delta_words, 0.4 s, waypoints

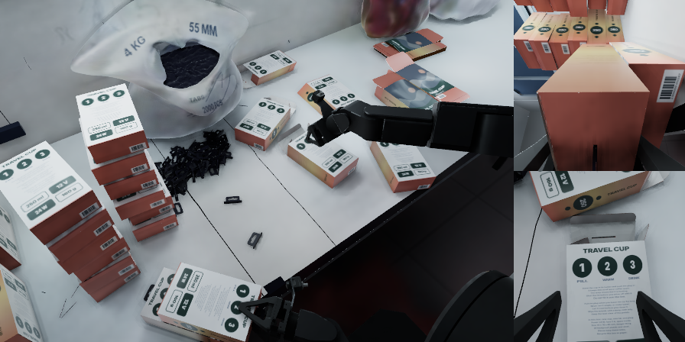R 177 712 765, -38 81 45, 78 1 63, 69. L -29 748 255, -96 0 29, 0 100 1, 55. Camera 832, 0 75 66, 100 1 0

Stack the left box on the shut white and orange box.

R right 5 down 7 away 10 cw 2 tipright 1 open 1 L left 3 down 4 away 1 tipnear 1 close 5
